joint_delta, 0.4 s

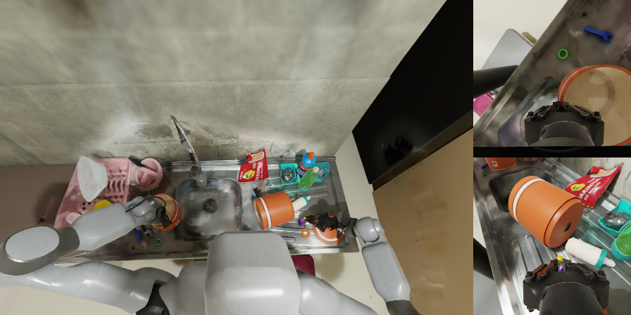R joints 43 -29 -91 110 33 -10 -61, 296 -376 212, 33 55 -77, 86 -50 1, 13. L joints 83 42 -23 -130 88 -34 -11, 293 283 245, 2 -12 -99, 76 65 -6, 5. Camera 31 -9 1378, 47 -3 -88, -4 -100 1

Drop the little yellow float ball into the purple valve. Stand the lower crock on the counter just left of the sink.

R500500500500500500500487 L582574452520281499649495
